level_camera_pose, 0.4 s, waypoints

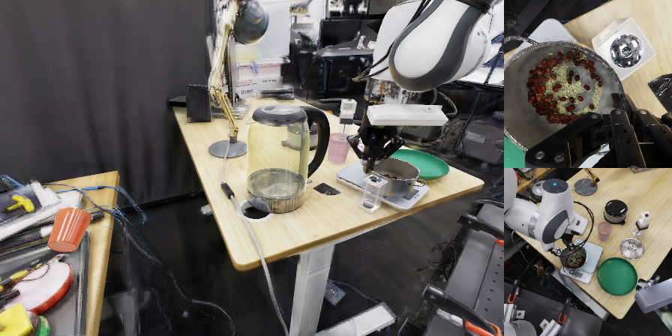R 288 307 534, 0 100 0, -100 0 6, 6. Camera 388, -1 49 87, 100 1 0
R572577384500600500400500506006

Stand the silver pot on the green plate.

R576571387500600500400500506000
